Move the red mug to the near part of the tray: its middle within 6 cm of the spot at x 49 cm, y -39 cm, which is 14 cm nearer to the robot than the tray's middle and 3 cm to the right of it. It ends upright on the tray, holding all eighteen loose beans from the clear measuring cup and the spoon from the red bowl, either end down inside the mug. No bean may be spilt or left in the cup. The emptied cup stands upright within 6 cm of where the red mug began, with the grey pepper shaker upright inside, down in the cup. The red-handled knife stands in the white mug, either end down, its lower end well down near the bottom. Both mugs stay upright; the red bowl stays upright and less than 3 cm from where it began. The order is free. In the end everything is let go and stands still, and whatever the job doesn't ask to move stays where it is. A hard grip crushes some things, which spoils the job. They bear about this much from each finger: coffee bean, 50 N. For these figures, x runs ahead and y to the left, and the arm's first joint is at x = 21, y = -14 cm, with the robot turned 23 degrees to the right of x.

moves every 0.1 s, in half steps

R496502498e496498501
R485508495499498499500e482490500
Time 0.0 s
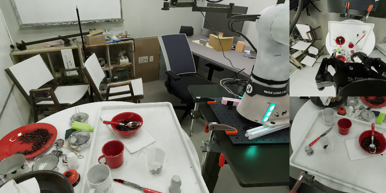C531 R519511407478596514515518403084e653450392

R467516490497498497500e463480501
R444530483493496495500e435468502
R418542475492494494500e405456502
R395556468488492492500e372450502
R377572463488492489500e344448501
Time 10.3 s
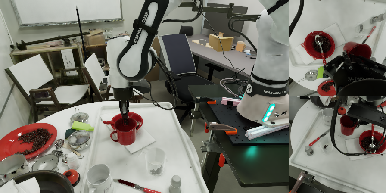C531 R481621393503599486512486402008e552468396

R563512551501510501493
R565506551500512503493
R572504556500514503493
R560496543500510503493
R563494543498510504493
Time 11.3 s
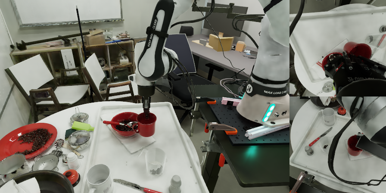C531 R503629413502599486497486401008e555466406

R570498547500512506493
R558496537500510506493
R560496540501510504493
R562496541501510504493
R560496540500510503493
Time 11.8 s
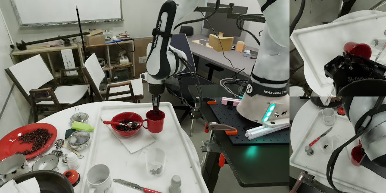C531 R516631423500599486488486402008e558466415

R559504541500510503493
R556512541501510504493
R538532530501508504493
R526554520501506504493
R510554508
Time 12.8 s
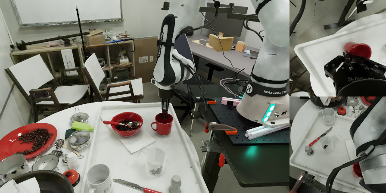C531 R527642430500599487482487403008e556474427

R487516501
R487512501
R486508502
R484506501
R486504499498500504521
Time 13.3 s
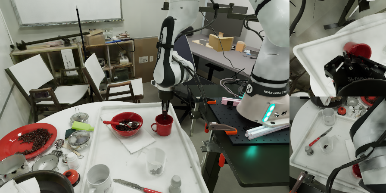C531 R527644430500599487481487403008e556476428

R486502499498500504521
R486502499498500504520
R490502501498500504510
R494504500
R499504501
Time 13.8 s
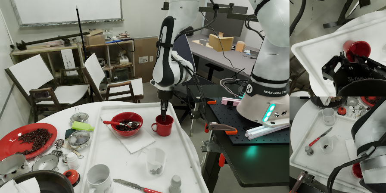C531 R526644430498599486481486403029e557476430

hold
hold
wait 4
R501476501
R503452506
R502428509
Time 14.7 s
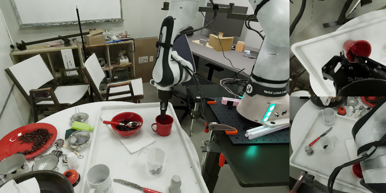C531 R525643431497599486482486403029e557475430

R508408509
R513396502500498497525
R516392497499500496525
R511396479500500494522
R505402466500502494512
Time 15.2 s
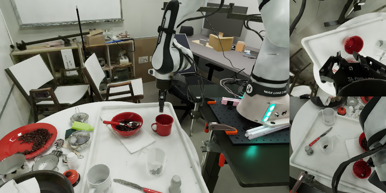C531 R522629432496599486484486402053e563465423

R506424465
R512444468
R519466480499504496500
R523478490499504496500
R524484494497504494500
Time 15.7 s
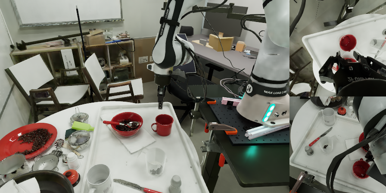C531 R521623429496599487484486402054e567459416

R520486495499504496500
R520486495499504496500
R519484494499504496500
R516484494
R510486496
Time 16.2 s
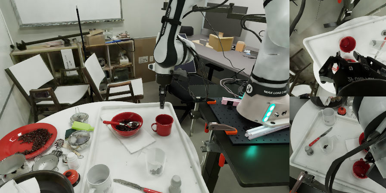C531 R523622429497599486483486403054e568458415

R504490496
R500496497
hold
R499504499
R499506501
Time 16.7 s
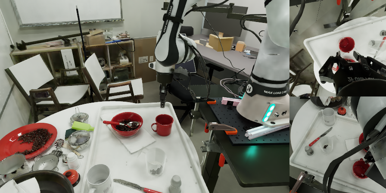C531 R523620428498599486482486403054e569456414

R499506501
R499504501
R499504501
R499504501
R499504501
R499504501
R493506498499500499500e493506504
R481510491494502497500e486512505
R463516477489506494500e476520506
R438524464483510491500e460532506
R416532449479512486500e444544507
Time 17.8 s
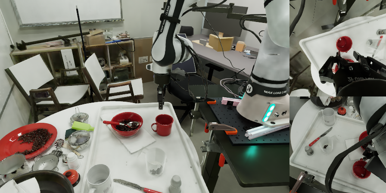C531 R520621424501598481479482404054e567458414

R401538436474514480500e430558506
R393544424472516475500e419572503
R389546417472516469500e411584500
R391548412475516463500e407594495
R397546407478516458500e406604488
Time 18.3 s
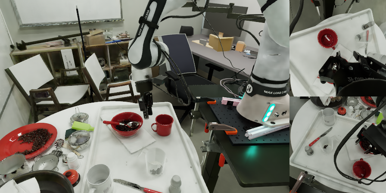C531 R504625408516592464466471411054e556468413

R406544405480514454500e406612483
R416540404484512450500e411618476
R427536407488508448500e417622470
R439532415496506447500e422624465
R450526421500504449500e433622461
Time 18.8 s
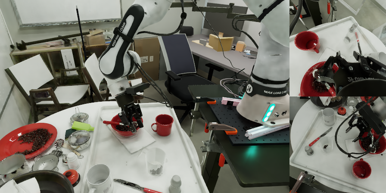C531 R494629390542579455452477415054e542484408

R461522427504502451500e441618462
R469516436508500455500e451612461
R474512445509500459500e459604464
R480510454507500466500e469592469
R482508465507500475500e476578476
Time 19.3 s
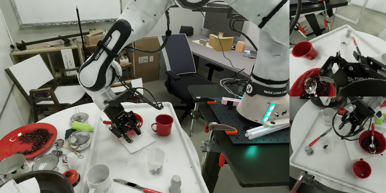C531 R493629379562567459448496415054e535499401

R483508475504500483500e484560485
R484506485502500490500e488544492
R483504491
R485504492
R486502491
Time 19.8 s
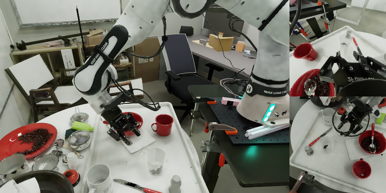C531 R492630378566565461448501414054e534504399

R488502489
R489502488
R492502488
R495502491
R498500491
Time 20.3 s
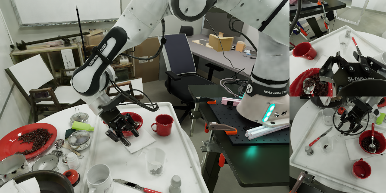C531 R491630378566564461449501414054e533506399

R497498494
R499498496
R500496497
R500498497
hold
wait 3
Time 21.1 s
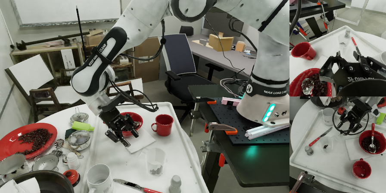C531 R490630377566564461448501414054e533506399

hold
hold
hold
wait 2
R518514490
R528526480500502500500
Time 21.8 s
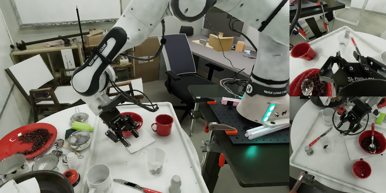C531 R491631376566563460448500415054e533506399

R535536476
R532538479501504501500
R528534483
R519526488
R516522491
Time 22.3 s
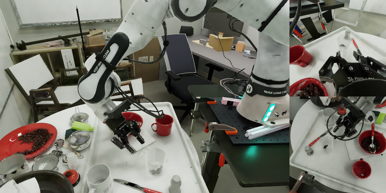C531 R496636373566562458446500416054e533506399

R513518494
R514518495
R516518494
R516516494503500506500
R514516495503500506500
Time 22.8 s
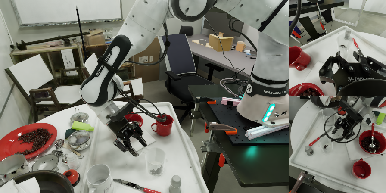C531 R499638371566562457445501416054e533506398

R511510498503498506500
R506504500503498506500
R504502502503498506500
R501500501503498506500
R501500501501496504500
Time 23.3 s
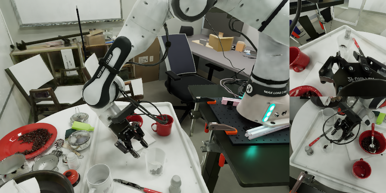C531 R500640371565563457445501417054e533506398

R503496503
R503496503
R503496506
R503498506
R503500506
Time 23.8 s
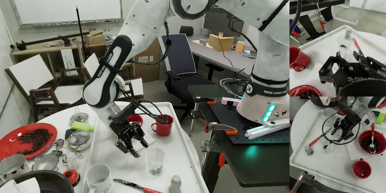C531 R500639371565564459446500416054e534505397

R501502504
hold
hold
hold
hold
R499502499500502500460
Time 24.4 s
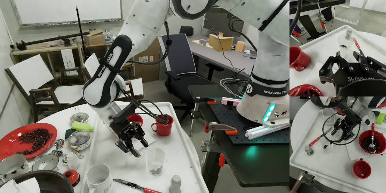C531 R500639371565564459446500416052e534504397

R499502499500502500460
R499502499500502500460
R499502499500502500460
R499502499500502500470
R499502499500500500474
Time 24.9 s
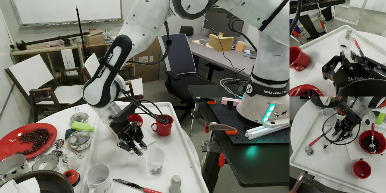C531 R500639371565564459446500416027e534504397

R499502499500500500474
R500502500500500500474
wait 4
R500490500
R500478500
R500454500
R501430501
R507412510
R515400516
R525398528
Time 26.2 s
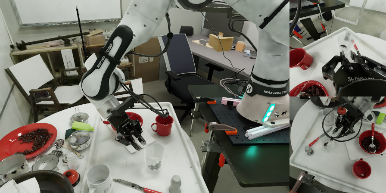C531 R499631372564565459446500416027e536497397

R534402537
R541402549
R547402558
R540422547
R532444533
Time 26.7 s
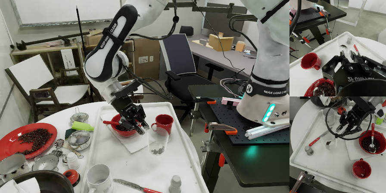C531 R502618380563565457444500417027e540486400

R526464517
R521478508500494497490
R518482505500494497490
R514484506500494497490
R507486505
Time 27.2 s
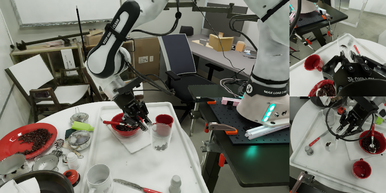C531 R505615381564564457445500417027e542483400

R501490504
R499496501
hold
hold
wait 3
R506492519511512503490
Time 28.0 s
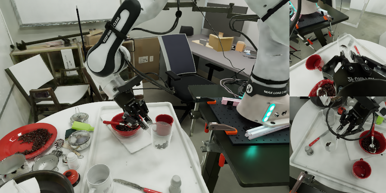C531 R505614381565564459446500416027e542482400

R515482538521524508490
R526474555532534512490
R532464563537540515490
R535460560540544515490
R537462556540546515490
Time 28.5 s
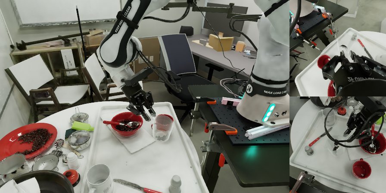C531 R509612391555574461434510425027e549472401

R537468553540548515490
R536472551540548515490
R536476551540548515490
R533478551539546516490
R531478553539546516490
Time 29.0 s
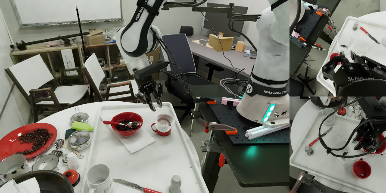C531 R515608404538587469415520451027e562459399

R531478555540546518490
R532478560542544516490
R534476561540544515490
R532476560540544515490
R531476561540544515490
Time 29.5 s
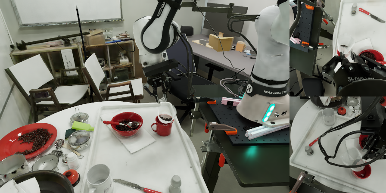C531 R522606415525596484405521479027e573451398

R528476561540544518490
R528476561540544518490
R527478559539544519490
R527482559537544517490
R516484539526534514490
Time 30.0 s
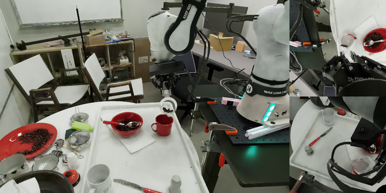C531 R528604428516599504401516507027e581447398

R512488535523532514490
R507490534522530515490
R507492537522528515490
R503494527516522512490
R502494523512520511490
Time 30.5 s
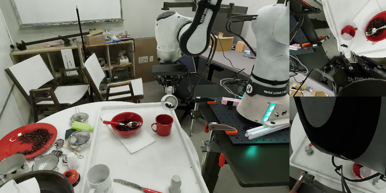C531 R532604434513598515403509522027e584446399

R498494521512518511490
R496494522512518511490
R496496522512516511490
R496498522511516509490
R496498522511516509490
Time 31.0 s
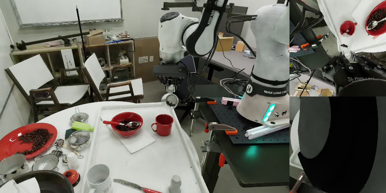C531 R534604437511597521405505530027e584446399

R493498519510514508490
R491498517507510507490
R488498514505508506490
R487500512504506507490
R487500509503504506490
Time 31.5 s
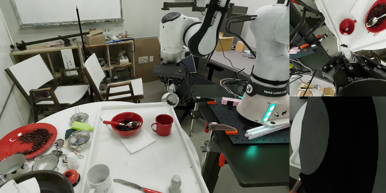C531 R534604438511597523406503533027e585446399

R487500509503504506490
R490500509
R493500507
R494502505
R496500504
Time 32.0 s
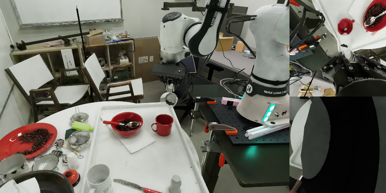C531 R533604438509597524406500535027e584446399

R496500504
R496500504
R496498504
R497498503
hold
